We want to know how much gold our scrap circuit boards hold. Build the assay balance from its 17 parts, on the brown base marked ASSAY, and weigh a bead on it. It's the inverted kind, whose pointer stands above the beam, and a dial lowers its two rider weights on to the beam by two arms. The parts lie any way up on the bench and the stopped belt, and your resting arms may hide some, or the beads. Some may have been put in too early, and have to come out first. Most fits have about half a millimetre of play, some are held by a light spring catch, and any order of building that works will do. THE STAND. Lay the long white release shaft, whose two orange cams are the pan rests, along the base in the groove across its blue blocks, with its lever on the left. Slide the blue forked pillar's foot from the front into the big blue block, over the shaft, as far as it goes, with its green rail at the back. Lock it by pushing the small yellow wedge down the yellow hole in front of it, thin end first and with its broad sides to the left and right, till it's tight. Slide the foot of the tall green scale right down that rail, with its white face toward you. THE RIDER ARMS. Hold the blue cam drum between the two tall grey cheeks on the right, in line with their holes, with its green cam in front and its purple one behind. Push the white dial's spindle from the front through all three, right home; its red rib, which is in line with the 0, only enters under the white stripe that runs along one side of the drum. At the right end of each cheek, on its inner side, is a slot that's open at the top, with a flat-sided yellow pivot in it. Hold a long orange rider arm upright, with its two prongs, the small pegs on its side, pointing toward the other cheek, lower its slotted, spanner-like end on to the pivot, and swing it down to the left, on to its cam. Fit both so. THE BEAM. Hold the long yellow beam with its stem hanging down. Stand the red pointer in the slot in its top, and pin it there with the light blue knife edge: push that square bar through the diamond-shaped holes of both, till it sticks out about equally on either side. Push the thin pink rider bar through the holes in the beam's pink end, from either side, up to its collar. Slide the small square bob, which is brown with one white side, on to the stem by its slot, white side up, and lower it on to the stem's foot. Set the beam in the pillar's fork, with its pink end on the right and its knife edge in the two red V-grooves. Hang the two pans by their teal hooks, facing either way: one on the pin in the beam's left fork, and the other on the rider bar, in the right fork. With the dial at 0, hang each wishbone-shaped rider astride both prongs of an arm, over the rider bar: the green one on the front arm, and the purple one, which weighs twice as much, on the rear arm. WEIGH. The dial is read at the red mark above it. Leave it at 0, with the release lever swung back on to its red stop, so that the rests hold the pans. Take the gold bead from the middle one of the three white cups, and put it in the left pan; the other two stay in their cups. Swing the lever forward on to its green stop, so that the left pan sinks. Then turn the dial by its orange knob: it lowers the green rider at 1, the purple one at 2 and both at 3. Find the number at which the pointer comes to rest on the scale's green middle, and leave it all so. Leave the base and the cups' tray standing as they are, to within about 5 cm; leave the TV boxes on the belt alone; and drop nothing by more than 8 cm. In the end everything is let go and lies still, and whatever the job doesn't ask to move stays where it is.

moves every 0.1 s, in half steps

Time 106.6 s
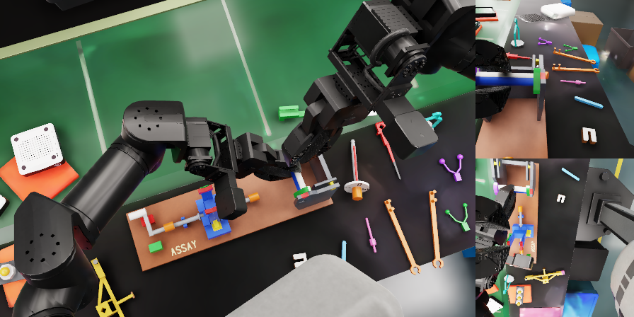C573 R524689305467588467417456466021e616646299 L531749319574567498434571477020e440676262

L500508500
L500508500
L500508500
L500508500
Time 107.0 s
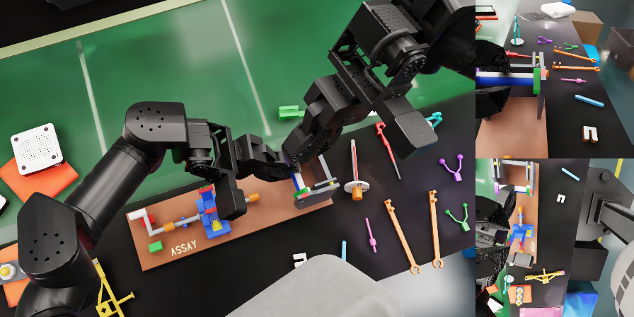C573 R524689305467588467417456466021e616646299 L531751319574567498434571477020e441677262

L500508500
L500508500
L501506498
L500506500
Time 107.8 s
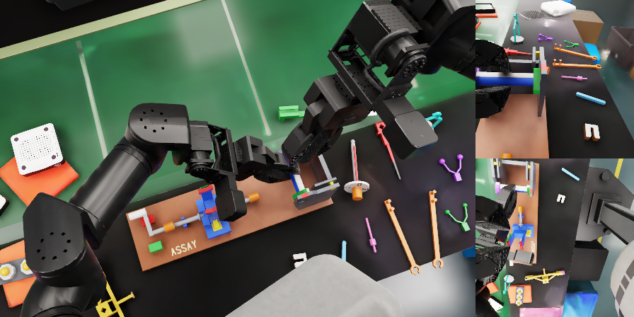C573 R524689305467588467417456466021e616646299 L531754319574567498434571477020e443677262

L500508500
L500508500
L500508500
L500508500
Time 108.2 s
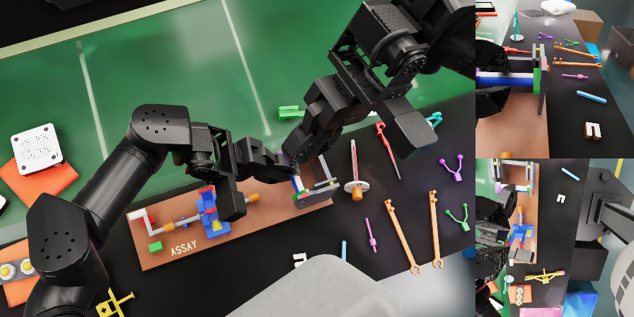C573 R524689305467588467417456466021e616646299 L531756319574567498434571477020e444678262

L500508500
L500508500
L500508500
L500508500
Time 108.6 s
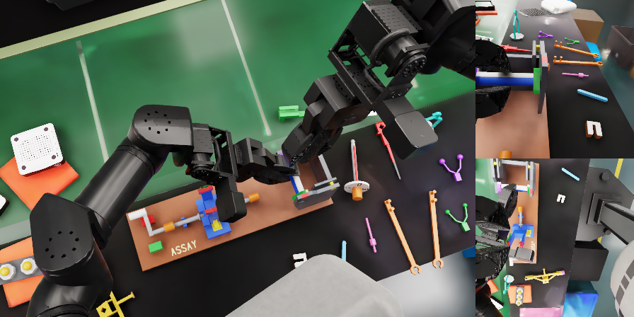C573 R524689305467588467417456466021e616646299 L531757319574567498434571477020e445678262

L500504500
hold
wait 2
R496500499e497502501
R490502499496502505500e497508501
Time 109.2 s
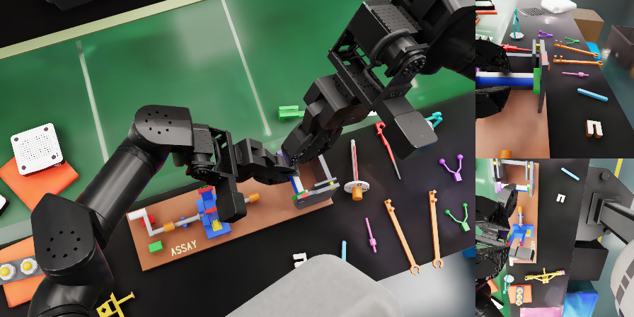C573 R523689305467588467417456466021e616647299 L531757319574567497434571477020e445679263

R478504497493504510500e500518500
R470506501491508516500e501528498
R461506503489510522500e504536495
R459506504485514527500e507544492
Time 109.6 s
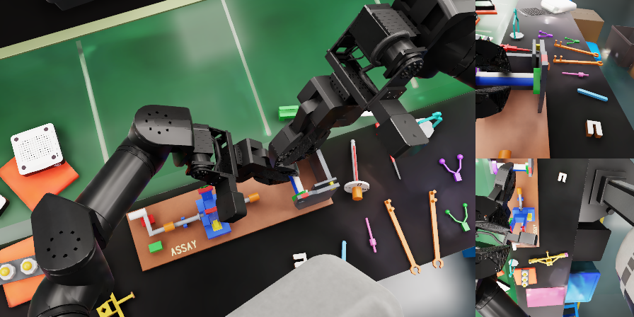C573 R516689305452580463423442475021e616653298 L531757319574567497434571477020e446679263

R455506509482518530500e509550486
R459506517482520530500e510552482
R463504524482524532500e513556477
R469504532481526536500e518558470
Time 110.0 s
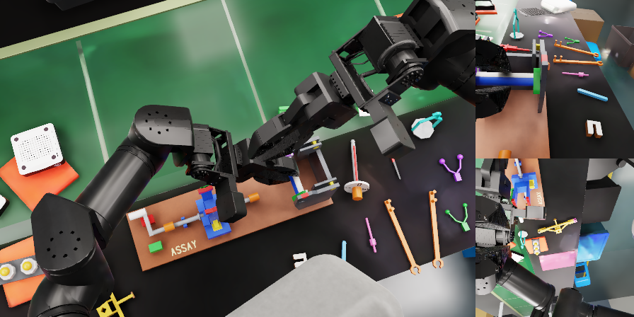C573 R507689308429560463437422494021e619664294 L531757319574568497434571477020e446679263

R479506542481530536500e519558464
R491510550481532534500e523556459
R503512557484534533500e525552453
R518518564484536531500e527548448
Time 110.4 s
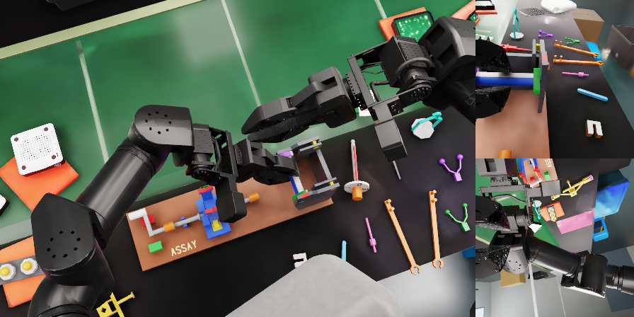C573 R505690319409535476461409517021e623674285 L531758319574568497434571477020e446679263

R532522566485538529500e528542444
R548528567488538526500e530536442
R562532565491538522500e529528440
R571536562494536521500e529522440
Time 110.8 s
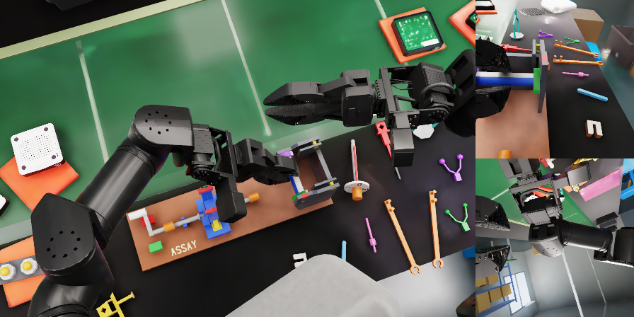C573 R514694332401514500486406530021e629681274 L531757319574568497434571477020e446679263

R577538555495534517500e528516444
R581538548496532513500e527510446
R582534540499530510500e527504448
R580534531500528508500e523500453
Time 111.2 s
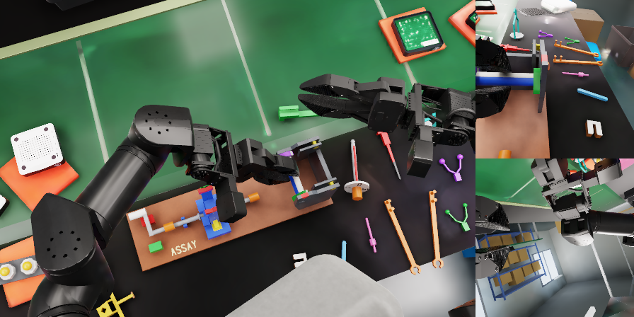C573 R530700342403504522504406533021e634683263 L531757319574567497434571477020e446679263

R576530526500524506500e521498458
R566526518499518502500e517496465
R555518513499514502500e513494473
R541512509501512503500e510496480
